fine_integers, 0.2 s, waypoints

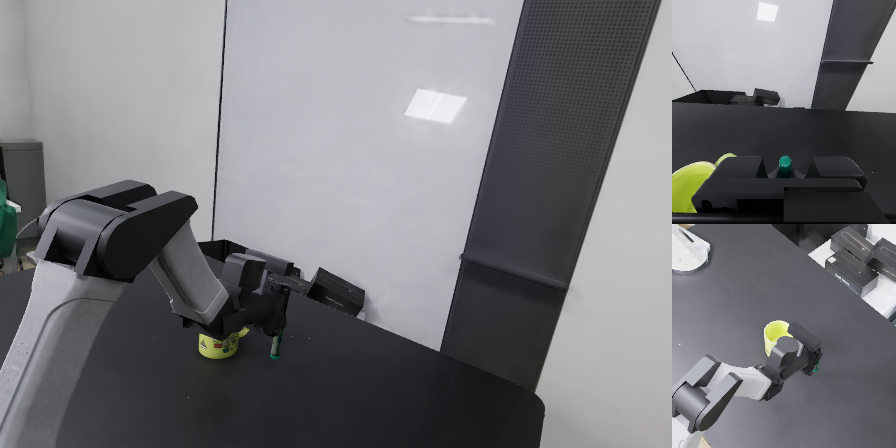R 541 52 106, 95 5 -31, 5 -100 0, 14. Camera -99 -365 559, 86 43 -28, 48 -87 14
54144,5176,10606,-25156,-590,-18243,1398

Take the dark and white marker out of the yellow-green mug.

54909,5171,10561,-24263,-991,-19011,0
